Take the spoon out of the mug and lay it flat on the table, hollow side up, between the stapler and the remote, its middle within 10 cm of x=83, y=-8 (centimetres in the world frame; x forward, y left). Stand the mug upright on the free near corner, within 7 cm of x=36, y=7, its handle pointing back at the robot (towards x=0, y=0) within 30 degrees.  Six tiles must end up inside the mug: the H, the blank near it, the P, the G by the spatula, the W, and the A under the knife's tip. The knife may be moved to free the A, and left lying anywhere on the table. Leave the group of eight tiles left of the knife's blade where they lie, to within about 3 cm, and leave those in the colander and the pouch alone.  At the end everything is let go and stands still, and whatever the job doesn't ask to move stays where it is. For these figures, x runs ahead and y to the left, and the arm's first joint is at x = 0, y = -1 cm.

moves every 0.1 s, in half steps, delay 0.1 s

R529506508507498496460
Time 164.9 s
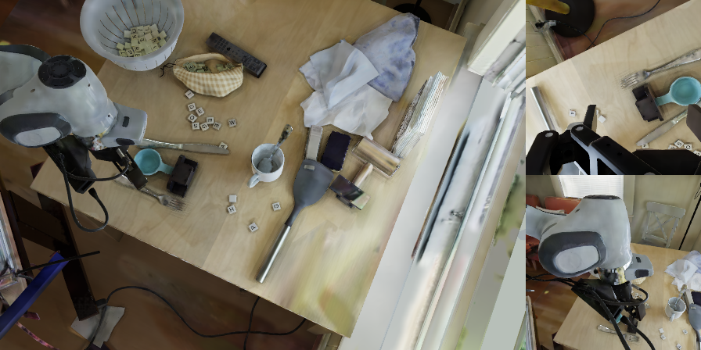C573 R429780332512598482436522574086e312672331

R558512517513498493460
R568516519515496492462
R585520521519494491472
R594524523520494491481
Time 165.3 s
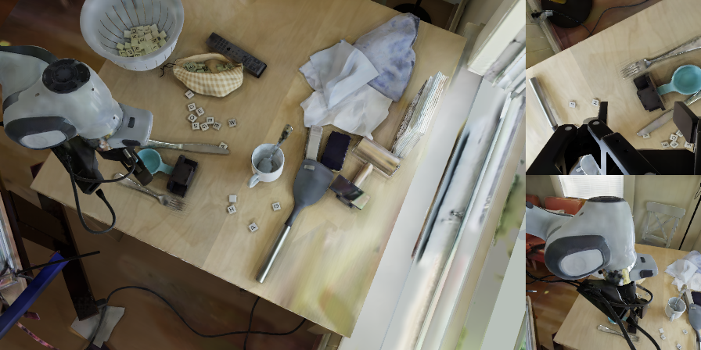C573 R435782335516598488436519574057e316673332

R605524524522494489490
R587520518516494490500
R589520520516494490500
R592518523516492490500
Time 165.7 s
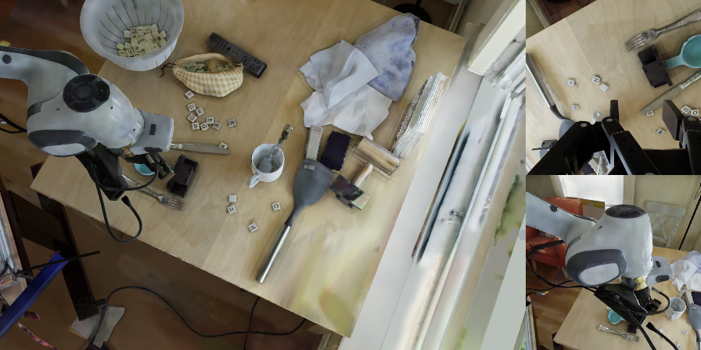C573 R447785338520598497436515575047e325675334

R601518527520492487500
R585516519514494490500
R589520518516494490500
R594520516516494488500
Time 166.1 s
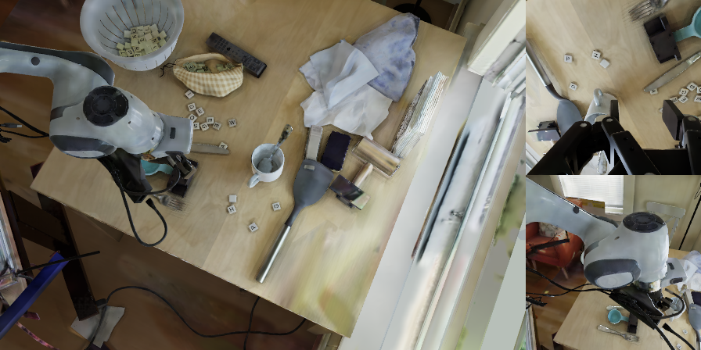C573 R458787342525597507435512575047e334677336

R606520520519492485500
R588518514514494488500
R591520517516494488500
R595522520518494488500
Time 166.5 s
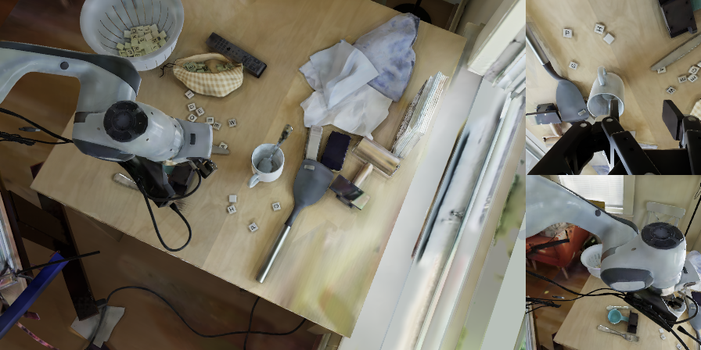C573 R470790345530594516434508575047e344682337

R605520524519492485500
R589518518516494488500
R591524519515494486500
R594528523519494485500
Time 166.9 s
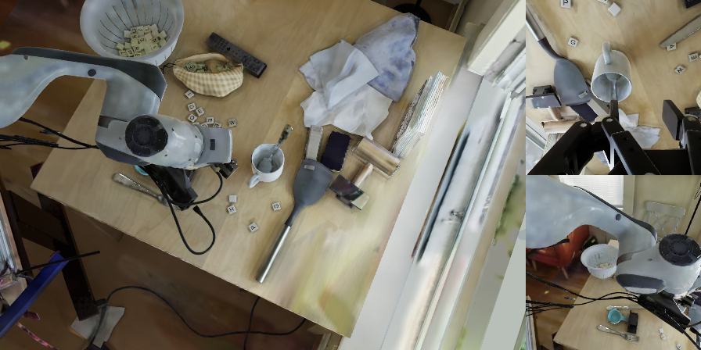C573 R480792348534591524433506574047e351687337

R602532529521494483500
R585528521517494486500
R582538524517496486500
R577542529517496486500
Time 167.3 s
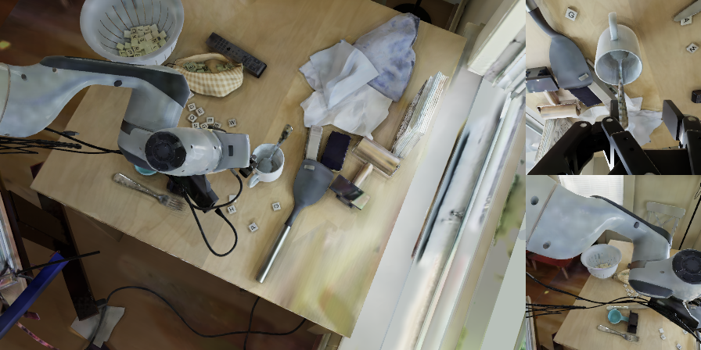C573 R492797352539586534431502573047e360694336

R573544532517496486500
R569542529515496486500
R556532519511496487500
R547526515511496487500
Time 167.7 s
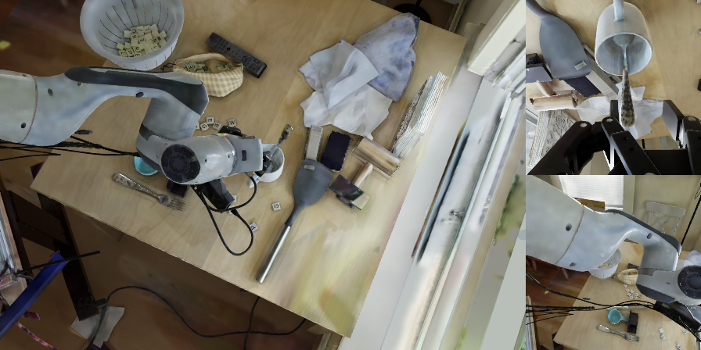C573 R498803356541582540430500572047e366700334

R538520511510498489500
R531518511508498490500
R529516509506498492500
R525516510506498492500
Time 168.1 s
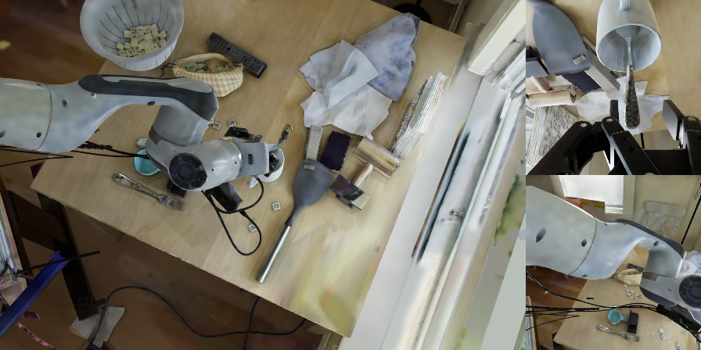C573 R501806358543579543430499571047e369704333

R525516508506500492500
R522516507506500492500
R522514505504500493500
R519510504502498493500
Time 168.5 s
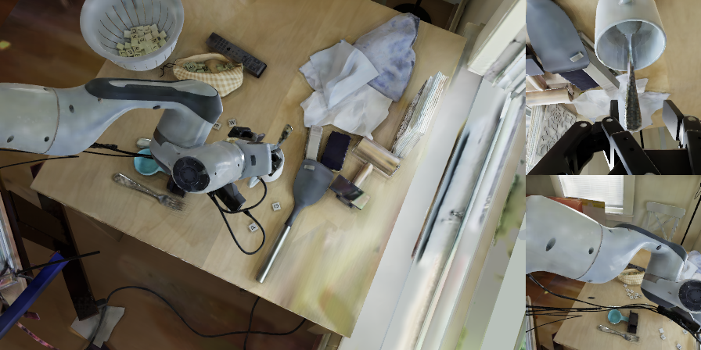C573 R503808360544577546429498571047e371706332

R517506502502500493500
R513502501501500494500
R510500500
R510500498
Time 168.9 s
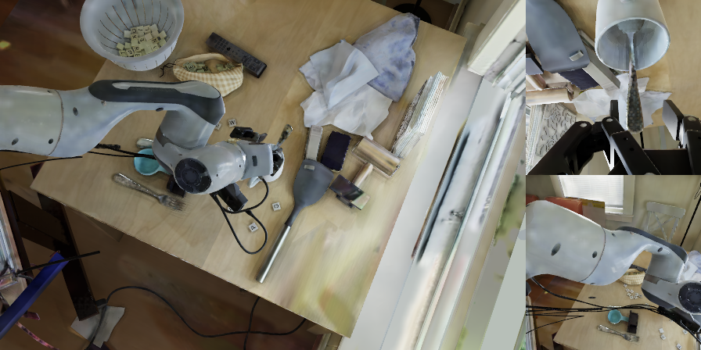C573 R504809360545577546429499571047e372707332

R510500498
R508500498
R506502499
hold
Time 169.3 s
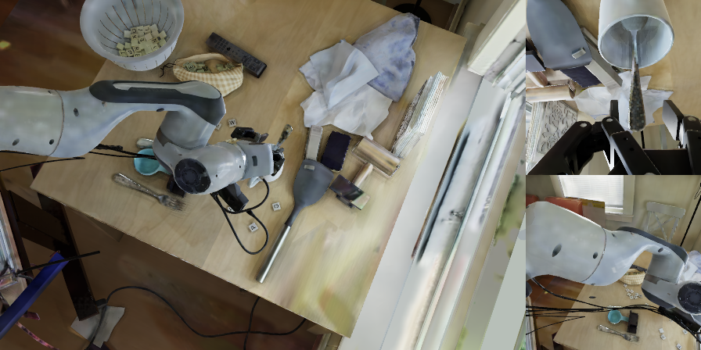C573 R505809360546576546429500571047e372708332

hold
hold
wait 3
R510510516505494497500
R522522532509488494500
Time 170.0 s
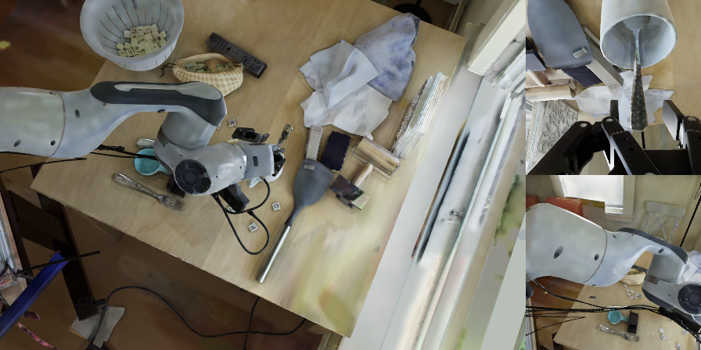C573 R505809360546575546429500570047e373709331

R527528537512484491500
R531534536513484493500
R528532530511486493500
R525528529511486493500
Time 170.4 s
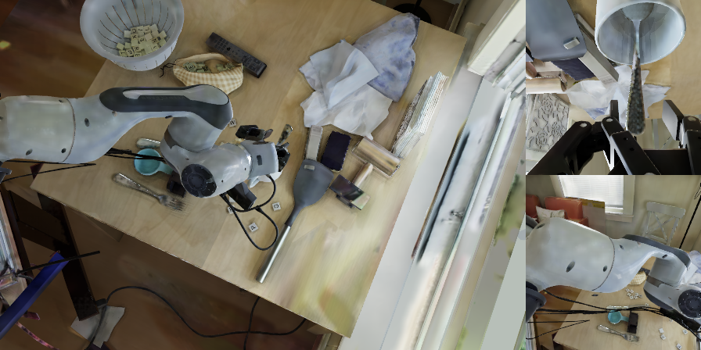C573 R509814366547571553425501566047e376715330

R521520528511488495500
R516514525509488496500
R511508518508490498500
R505502513506492501500
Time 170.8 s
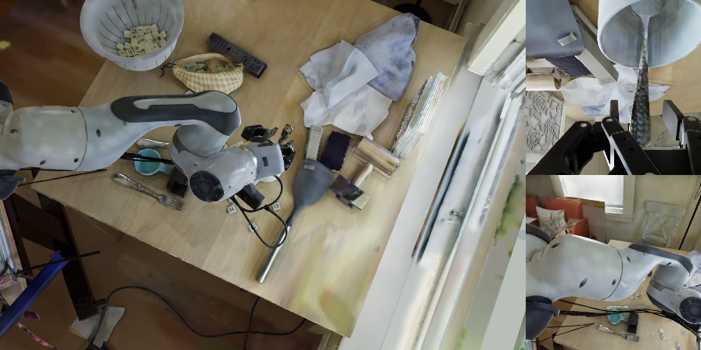C573 R512816368547568556423501563047e378719329

R500498510504494501460
R498498509504496501460
R496498507502496501460
R494498508502496501464
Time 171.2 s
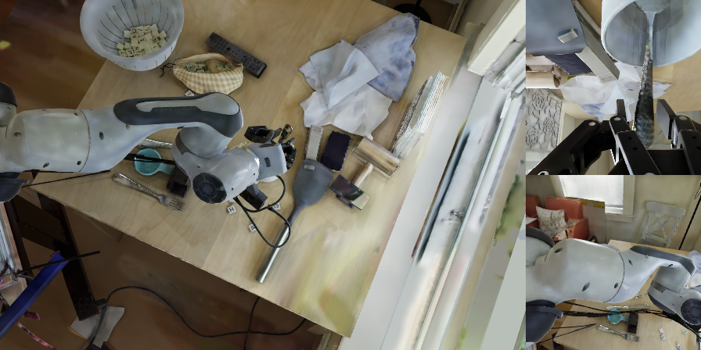C573 R512816369547567557422501563023e379721329

R493500506502496501473
R495500503502496501480
R497500503500498502480
R498500500500498502480
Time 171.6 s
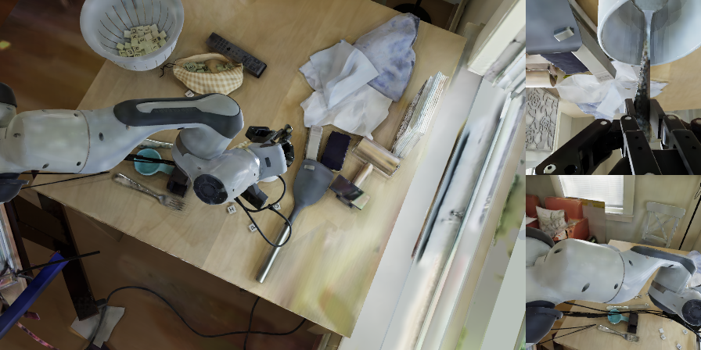C573 R512816369546567559421500561020e379721328

hold
hold
hold
hold
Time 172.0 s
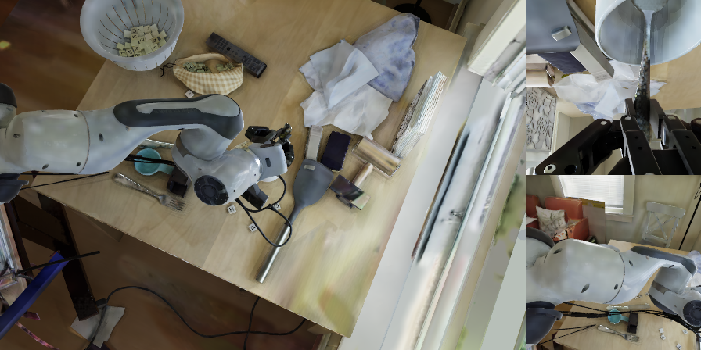C573 R512816369545567559421499561020e379720328

R502468501
R505434503
R505400505
R502374508
R496360509494500501490
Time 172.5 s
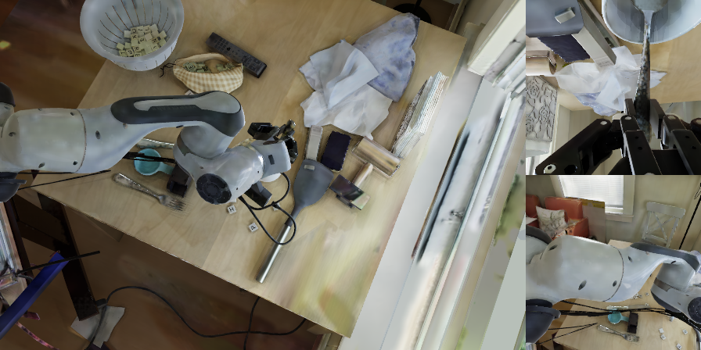C573 R514806370546565560420500560020e377718329

R490358511492500502490
R480390519479492499490
R471424525466486496490
R464470531457480494490
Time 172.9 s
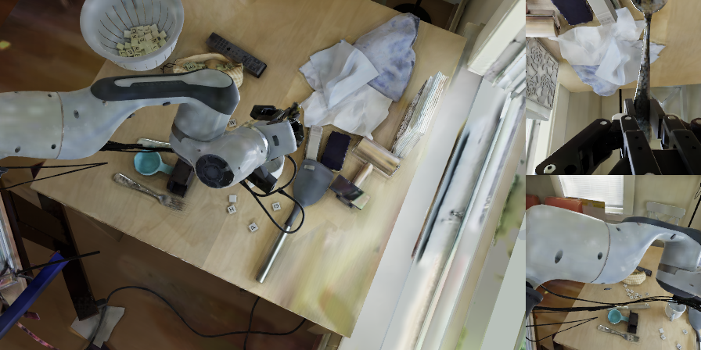C573 R515787374545569557417508555020e374711333

R461504534453476495490
R458526531452474495490
R459534524451472493490
R460532522453472493490
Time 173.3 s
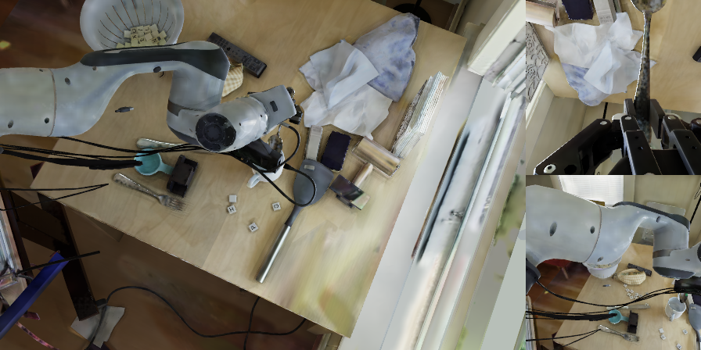C573 R511790380540578548411520541020e372709338

R462528521453470493490
R462526521455468492490
R462526523455466492490
R463526525455464494490
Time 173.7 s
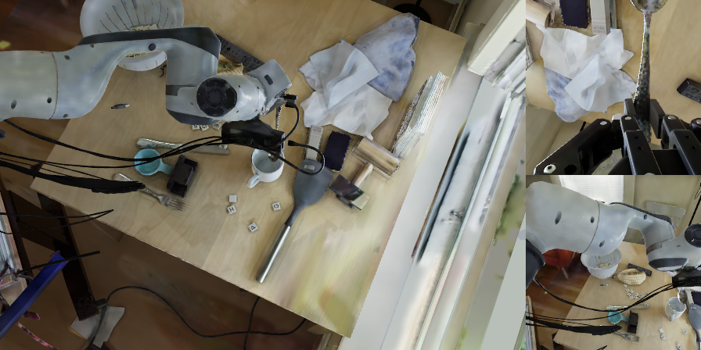C573 R508795385536586536407530521020e372709344

R465528525456462496490
R465528527456460498490
R469528526456460498490
R474530529459460500490
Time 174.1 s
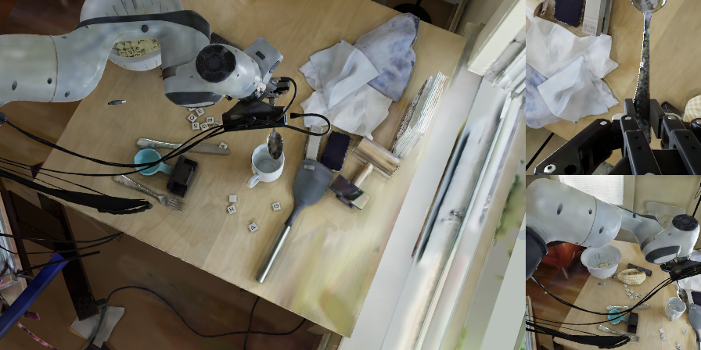C573 R502800389530592524405532495020e371709349

R478532530459460502490
R483536533459458502490
R487540532462458503490
R490552533462456505490
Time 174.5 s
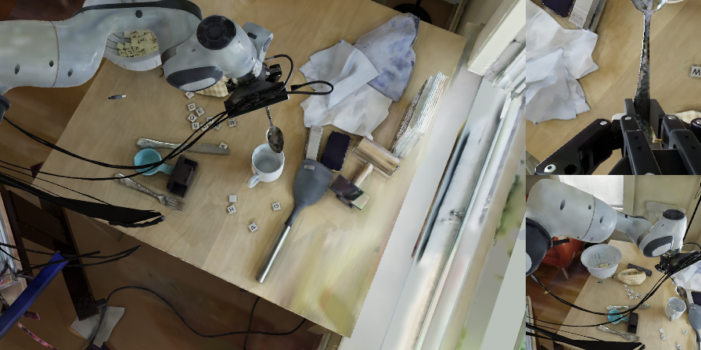C573 R497806394524596510408526470020e371712355

R491562533462456505490
R496576528466460506490
R500586525470464505490
R503588522474470504490
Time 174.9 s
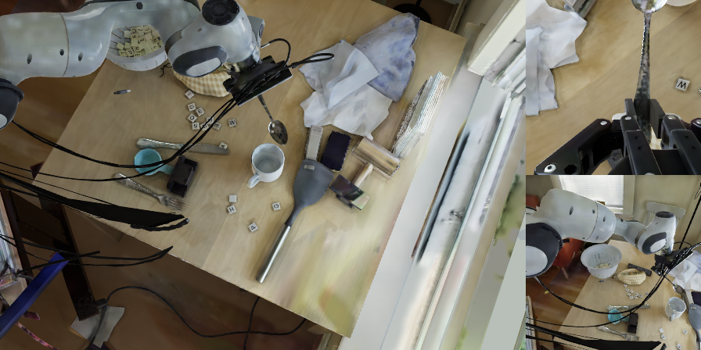C573 R494816398518598498415515449020e373719360

R508590517480474503490
R510584514484478502490
R511574512486482501490
R511562510488484501490
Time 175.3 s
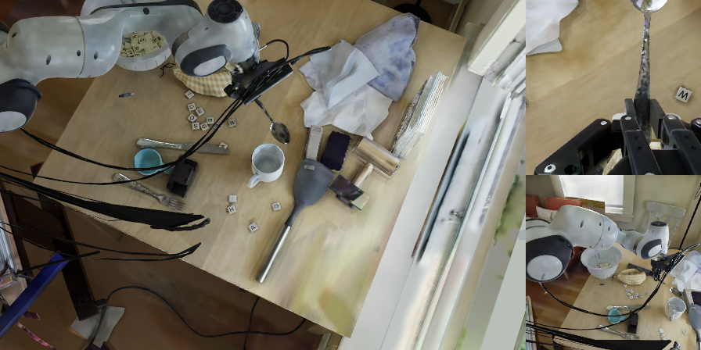C573 R492830399515598492421507439020e376728364

R513542509492488500490
R511532512491490498490
R511524510493492498490
R509522510493492498490
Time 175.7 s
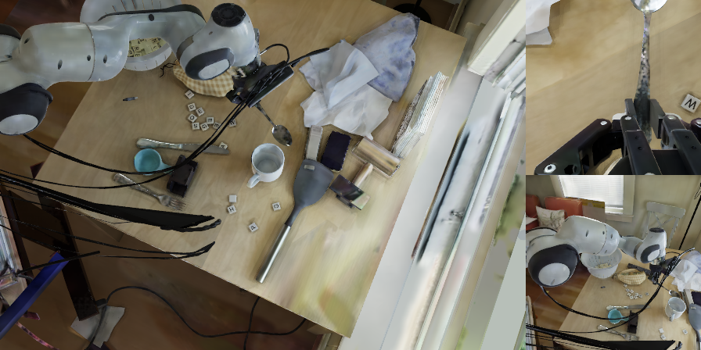C573 R493837400515598489424504435020e378735365

R508520508496492499490
R508518508496492499490
R508516506496494499490
R508516506496494499490
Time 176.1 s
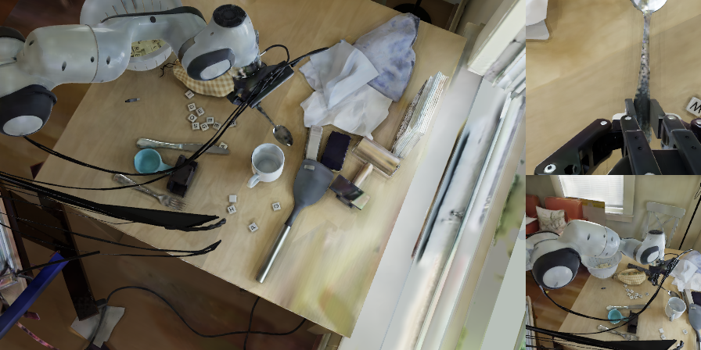C573 R493841400514598488425502433020e378738366

R506514507496494499490
R506508509495494497490
R506504509
R506498507
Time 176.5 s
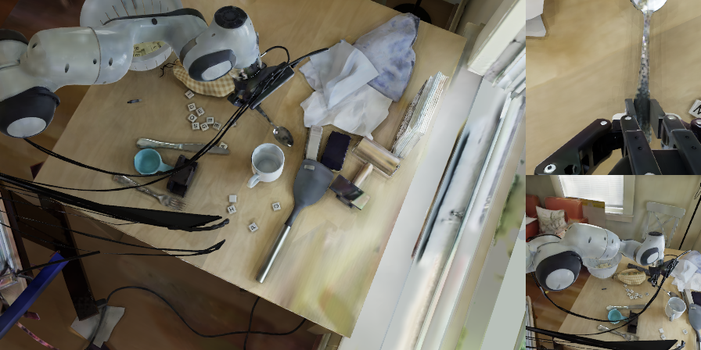C573 R493843401514598487426501432020e378741366

R506496507
R507496504
R505496505
R505498503
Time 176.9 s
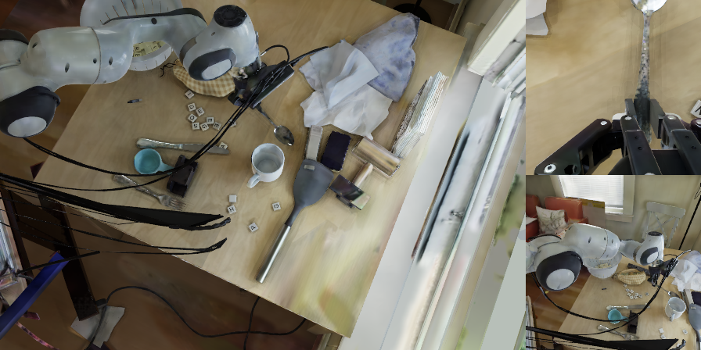C573 R493843401515598486427501432020e378741366

R503500503
hold
hold
hold
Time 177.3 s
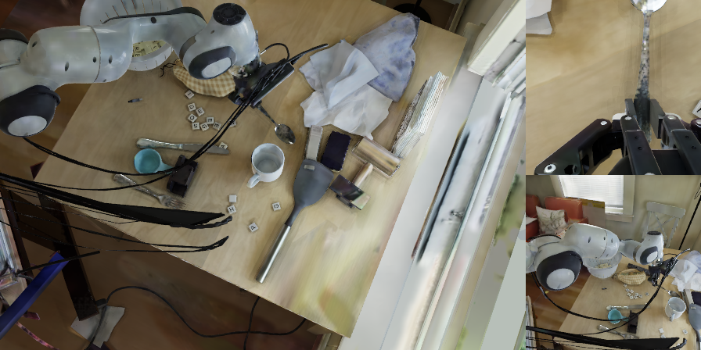C573 R493843401515598485428501431020e378742367

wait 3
R500512500
R502524500502502500490
R502528501
R502528501
R505524503
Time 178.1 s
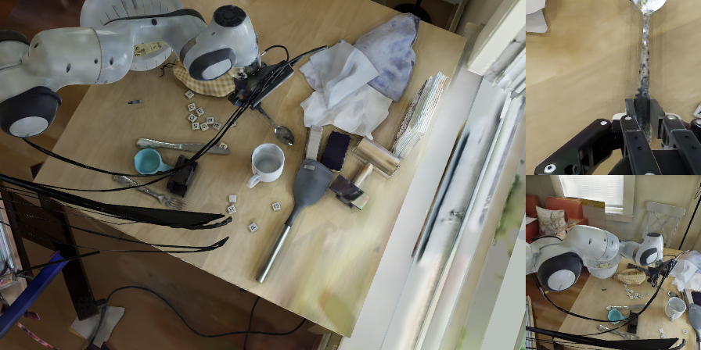C573 R493846401515598485428500431020e378743367

R507518502
R509510502503502497516
R509506502503502497516
R509502502503502497516
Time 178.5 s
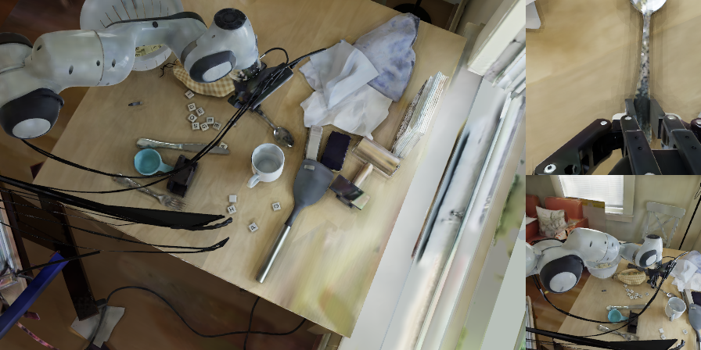C573 R493848401514598485428500431026e379745367

R507502502504502499510
R505502503
R504504501
R502504501
